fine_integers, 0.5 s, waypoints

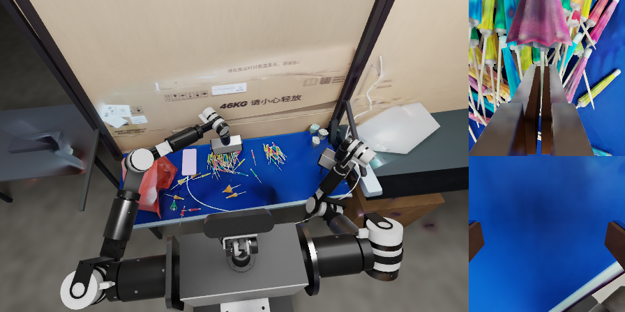R 407 -469 51, 2 -2 -100, -70 -72 0, 74. L 579 -10 64, 21 -7 -98, 2 -100 7, 2. Camera -160 13 1218, 53 -3 -85, -11 -99 -3
40671,-46894,5051,28980,-11750,445,7400,57870,-1035,6398,30547,494,3185,158

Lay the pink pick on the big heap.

40671,-46894,5051,28980,-11750,445,7400,57870,-1035,5798,30539,553,3203,186
